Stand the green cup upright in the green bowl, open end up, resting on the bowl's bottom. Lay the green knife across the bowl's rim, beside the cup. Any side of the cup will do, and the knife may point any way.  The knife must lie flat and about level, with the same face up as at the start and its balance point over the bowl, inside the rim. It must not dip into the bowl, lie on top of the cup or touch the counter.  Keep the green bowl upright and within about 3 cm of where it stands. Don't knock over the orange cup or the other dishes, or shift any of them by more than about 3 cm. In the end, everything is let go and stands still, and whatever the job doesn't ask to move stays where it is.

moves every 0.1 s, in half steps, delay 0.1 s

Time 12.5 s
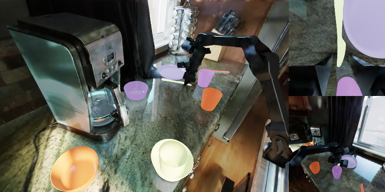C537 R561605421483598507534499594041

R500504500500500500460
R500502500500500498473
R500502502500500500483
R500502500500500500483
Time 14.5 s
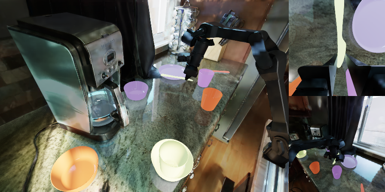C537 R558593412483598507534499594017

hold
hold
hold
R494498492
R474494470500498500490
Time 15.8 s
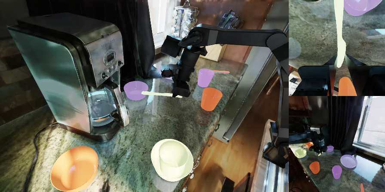C537 R532589364482598503515499599017

R492494324498480502490
R506496340500482502490
R516496364500484502490
R523498392500486502490
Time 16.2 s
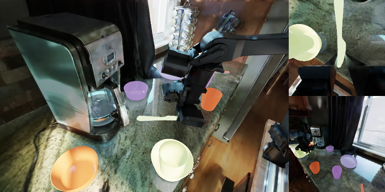C537 R531587330481598501501499600017

R521500422498490500490
R513500452
R506498482
R500500496
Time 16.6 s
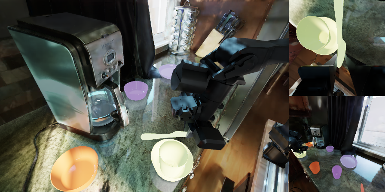C537 R534587316480598499496500600017

hold
hold
hold
R500510492
R502520486
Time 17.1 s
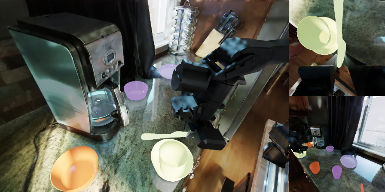C537 R535587316480598499496500600017

R504528484
R502518490
R500510496
R500506500
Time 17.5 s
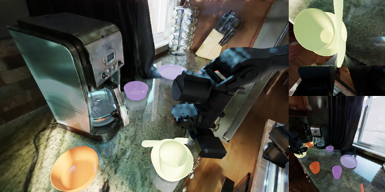C537 R535591314481598499496500600017

R500506500500500500521
R500504500500500500521
R500498500500500502520
R500494500
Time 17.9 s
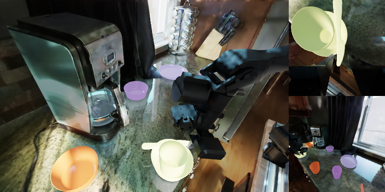C537 R535592314480598499496500600038

R502484500
R504474500
R508470500
R508470502
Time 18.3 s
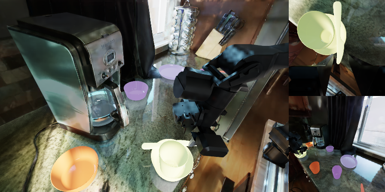C537 R536588314480598499496500600038

R506470500
R506470500
R506470500
R506472500
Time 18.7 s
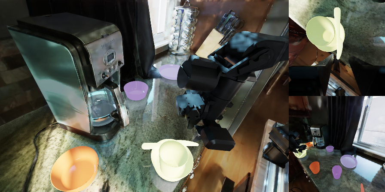C537 R537582314480598499496500600038

R504484500
R502494500
hold
hold
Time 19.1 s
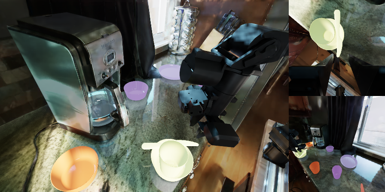C537 R537580314480598499496500600038

hold
hold
hold
hold
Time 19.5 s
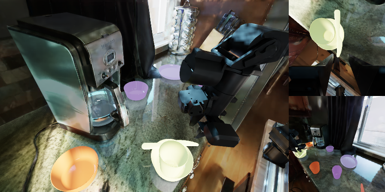C537 R537580314480598499496500600038

hold
hold
hold
hold
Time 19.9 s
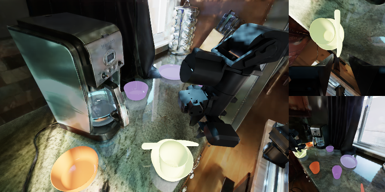C537 R537580314480598499496500600038

hold
hold
hold
hold
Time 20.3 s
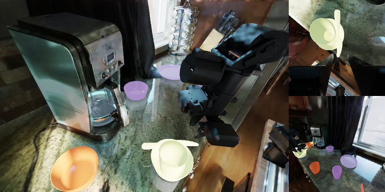C537 R537580314480598499496500600038

done
